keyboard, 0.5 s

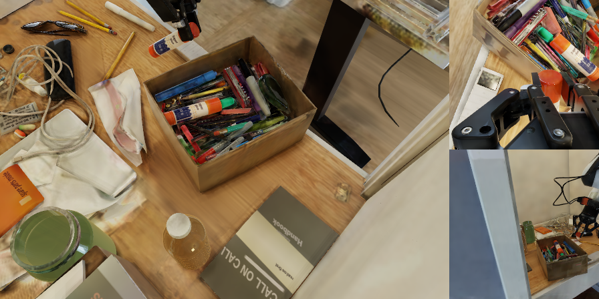R -61 422 441, 27 86 -43, -38 -31 -87, 27. Camera 572, 0 89 45, 100 0 0

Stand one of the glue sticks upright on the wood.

> a1 f4 w1 k8 e13 l14 x27
